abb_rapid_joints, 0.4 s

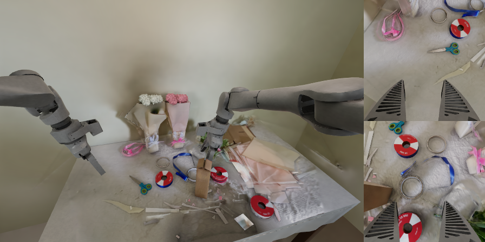R joints 39 -26 -111 -62 36 -24 60, 608 -92 93, -1 25 -97, 100 3 0, 109. L joints -67 74 128 -101 -52 59 -42, 501 400 164, 12 -12 -99, -69 -72 0, 94. Base. Camera 47 26 667, 85 0 -52, -1 -100 -1
T_ROB_R: MoveAbsJ [38.9,-25.8,-111.0,-61.8,36.4,-24.4,60.3], vmax, fine, tool0;
T_ROB_R: g_MoveTo 108.7;
T_ROB_L: MoveAbsJ [-67.0,74.1,128.1,-100.6,-52.5,59.5,-41.9], vmax, fine, tool0;
T_ROB_L: g_MoveTo 94.0;
Set_base [0.0,0.0,0.0];

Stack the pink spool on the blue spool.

T_ROB_R: MoveAbsJ [38.1,-40.1,-112.7,-73.7,30.8,-18.8,58.7], vmax, fine, tool0;
T_ROB_R: g_MoveTo 110.1;
T_ROB_L: g_MoveTo 95.6;
